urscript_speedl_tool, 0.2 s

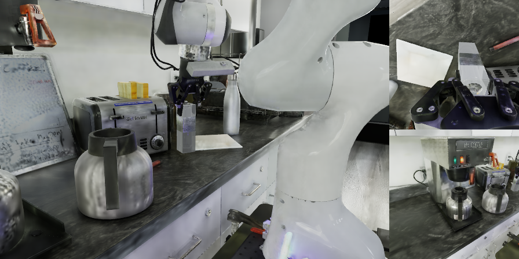R -23 153 892, -12 96 24, -87 2 -50, 47. Camera 313, 0 23 97, 100 0 0

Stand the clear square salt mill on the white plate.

speedl(in_tool([-0.046, -0.096, 0.017, -0.03, -0.01, -0.19]), a=5)
rq_move(236)
